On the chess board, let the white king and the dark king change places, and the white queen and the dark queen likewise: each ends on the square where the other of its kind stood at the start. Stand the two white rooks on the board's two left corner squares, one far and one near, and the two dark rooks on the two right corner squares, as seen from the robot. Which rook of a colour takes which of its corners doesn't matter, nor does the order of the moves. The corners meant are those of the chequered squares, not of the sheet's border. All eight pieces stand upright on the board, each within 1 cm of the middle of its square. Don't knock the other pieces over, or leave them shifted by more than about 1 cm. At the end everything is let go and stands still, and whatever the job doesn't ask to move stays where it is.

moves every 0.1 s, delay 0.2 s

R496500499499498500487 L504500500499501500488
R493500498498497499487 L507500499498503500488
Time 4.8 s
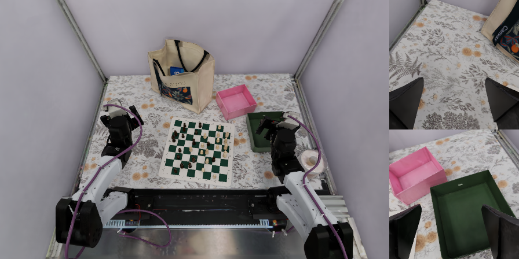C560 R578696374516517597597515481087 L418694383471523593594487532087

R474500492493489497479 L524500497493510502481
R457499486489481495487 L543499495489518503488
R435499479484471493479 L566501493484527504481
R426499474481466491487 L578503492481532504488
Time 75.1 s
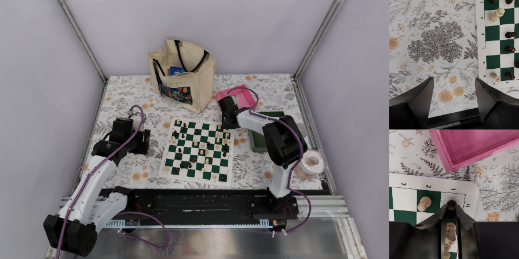C560 R536737394502583555600500496013 L437706353514578562598500478058

R500500501500499500514
R500500501500499500513
R500500501500499500511
hold
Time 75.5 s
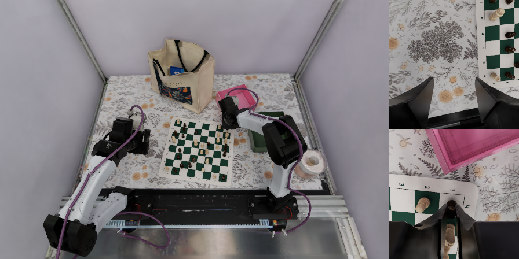C560 R536737394502583556600500496024 L437706353514578562598500478058

hold
hold
R500497501
R500494501
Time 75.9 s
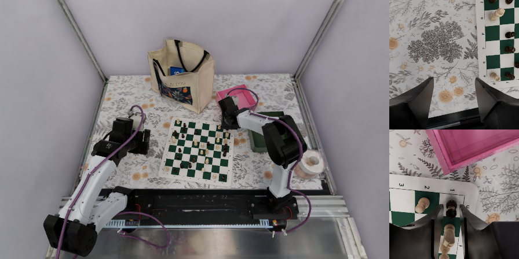C560 R536737394502583556600500497024 L437706353514578562598500478058

R500479500
R499464500
R503441495501498501500
R507421491502497501500
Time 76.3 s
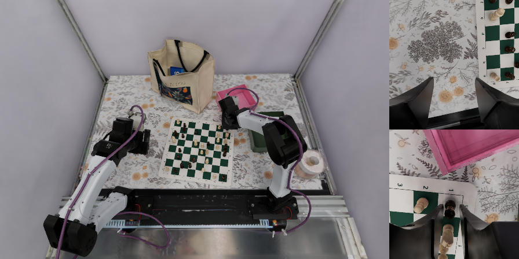C560 R537737394503584554600499497024 L437706353514578562598500478058

R521413475504492502505
R532416461504488502505
R543441445503484501514
R548465436502481499511
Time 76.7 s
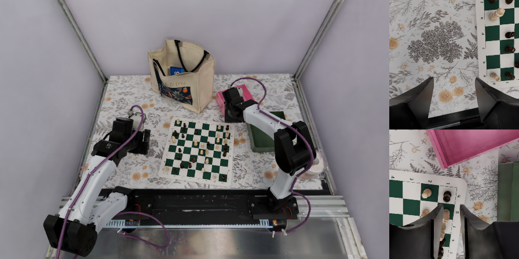C560 R541714393499580560600501500028 L437706353514578562598500478058

R541491439499480498518
R532502448499480499511
R515506466499483500518
R505507477499487501511
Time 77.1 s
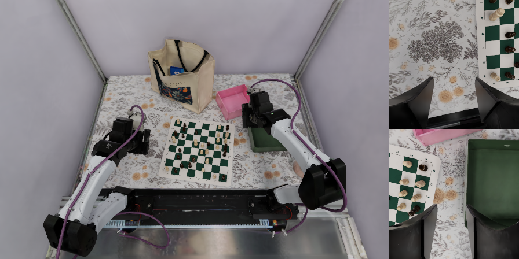C560 R558704377493577564599499512049 L437706353514578562598500478058

R496503488499490502508
R493501492499493502500
R493498495500495503500
R494497495500496503500
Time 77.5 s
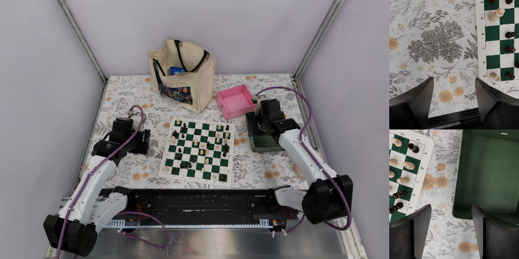C560 R561707372489578562598498520059 L437706353514578562598500478058

R494497495500497503500
R495497495500497503500
R496497496500498502500
R497498496
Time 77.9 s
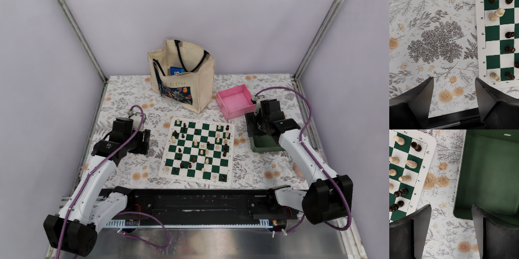C560 R560707372487577562598499522059 L437706353514578562598500478058

R499500497
R499501498
hold
hold
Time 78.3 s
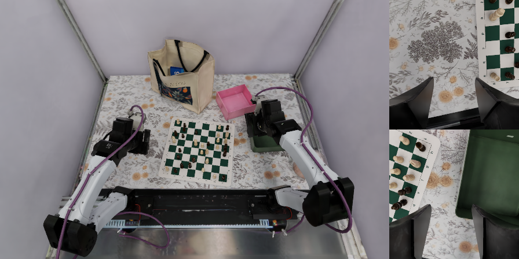C560 R560706371485577562597500523059 L437706353514578562598500478058

hold
hold
hold
hold
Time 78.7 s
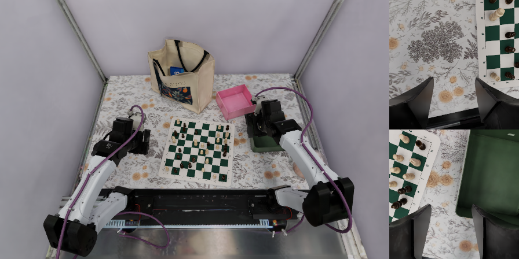C560 R560706371485577561597500523059 L437706353514578562598500478058

hold
hold
hold
hold
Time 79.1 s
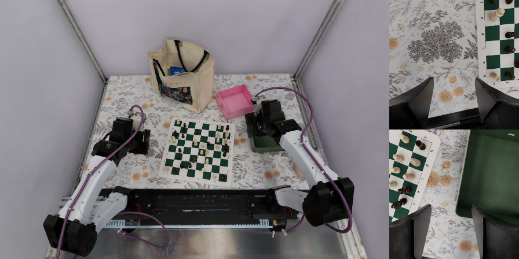C560 R560706371485577561597500523059 L437706353514578562598500478058

hold
hold
hold
hold
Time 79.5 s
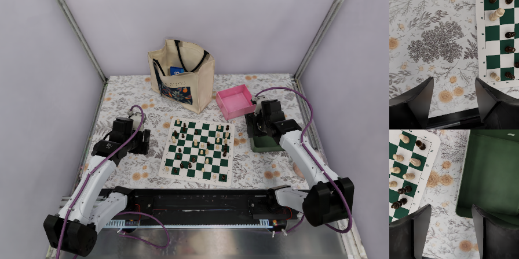C560 R560706371485577561597500523059 L437706353514578562598500478058

hold
hold
hold
hold
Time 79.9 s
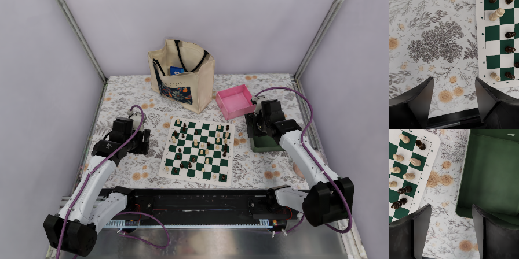C560 R560706371485577561597500523059 L437706353514578562598500478058

done
